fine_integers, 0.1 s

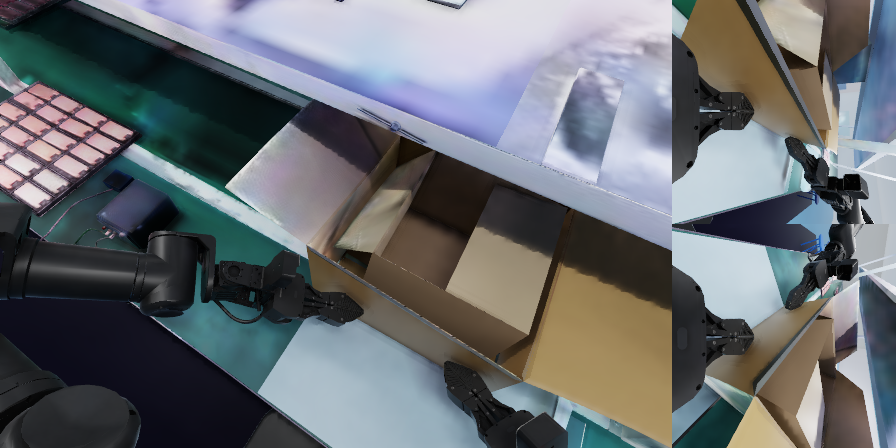R 333 -50 93, 47 71 -53, 84 -54 2, 0. L 336 150 93, 43 -76 -49, -87 -49 -1, 0. Camera 131 66 758, 46 28 -84, 52 -85 0
33289,-5021,9334,-21095,-11678,-11904,0,33645,14965,9302,20224,-11937,11962,0

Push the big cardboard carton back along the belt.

36565,-5057,9645,-21114,-11668,-12098,0,36953,15206,9632,20264,-12017,12019,0
